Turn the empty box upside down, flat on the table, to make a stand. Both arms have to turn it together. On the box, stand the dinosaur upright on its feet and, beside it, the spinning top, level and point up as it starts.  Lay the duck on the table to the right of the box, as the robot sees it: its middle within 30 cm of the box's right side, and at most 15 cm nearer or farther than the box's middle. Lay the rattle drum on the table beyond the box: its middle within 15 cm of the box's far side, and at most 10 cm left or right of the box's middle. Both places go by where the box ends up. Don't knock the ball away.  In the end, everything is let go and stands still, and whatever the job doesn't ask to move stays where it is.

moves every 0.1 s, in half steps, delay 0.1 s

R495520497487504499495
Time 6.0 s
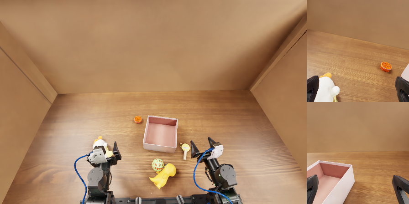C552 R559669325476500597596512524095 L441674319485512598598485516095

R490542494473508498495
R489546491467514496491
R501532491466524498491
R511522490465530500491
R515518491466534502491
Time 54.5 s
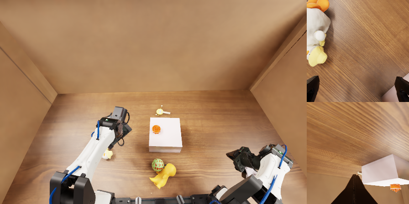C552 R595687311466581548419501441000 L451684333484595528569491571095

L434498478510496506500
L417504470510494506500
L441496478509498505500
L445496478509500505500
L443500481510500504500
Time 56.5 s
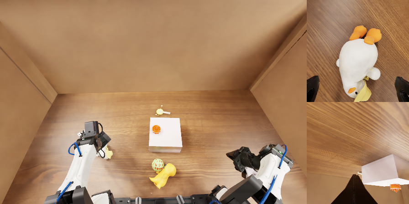C552 R595687311466581548419501441000 L423695325474591533564491576095

L501496503505502496500
L502494501
L502494501
L502492501
L499492502
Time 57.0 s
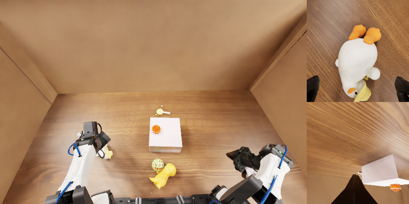C552 R595687311466581548419501441000 L423695325476591534565489576095

L499494502
hold
hold
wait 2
L491522511499504497500
L480546521498510492500
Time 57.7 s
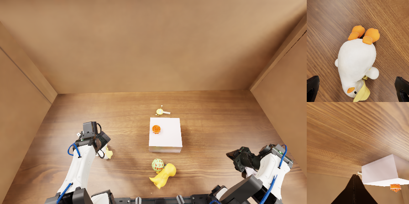C552 R595687311466581548419501441000 L422694326476590536565487575095

L479570522492510490500
L491582515487512490500
L498566511491510492500
L500554507493508493500
L500548507493504496500
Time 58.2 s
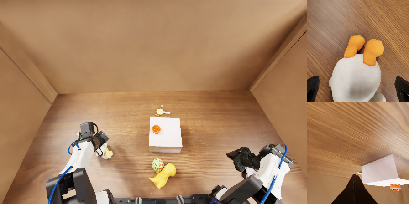C552 R595687311466581548419501441000 L417704331480591537567485573095

L501548506493504496500
L502544501493502496500
L501536498493502496500
L501532498493500496500
L501532498495500497500
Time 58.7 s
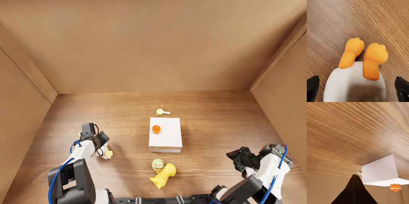C552 R595687311466581548419501441000 L417709333481591537568485572095

L501534498495500497500
L501534498492500498500
L500530496492500498500
L500524496492500498500
L502518497
